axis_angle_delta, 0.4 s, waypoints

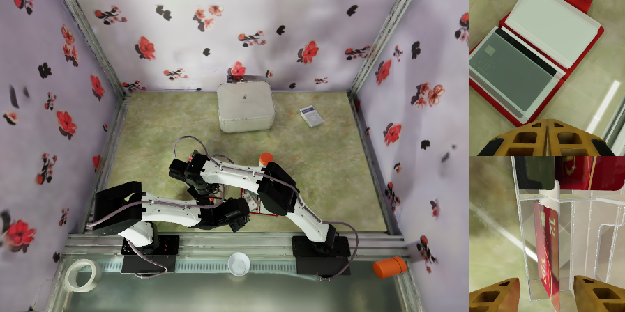R 181 110 63, 10 -2 -100, 72 -69 8, 38. L 110 -33 57, 34 -52 -78, -84 -54 -2, 0. Camera -182 1 977, 50 1 -87, 1 -100 0

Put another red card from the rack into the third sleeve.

right position: 0.5 0.6 1.1; rotation: 0.89 -0.45 0.06 2.2; gripper: 3.8
left position: 0.0 -0.1 0.0; rotation: -0.87 0.13 0.48 0.3
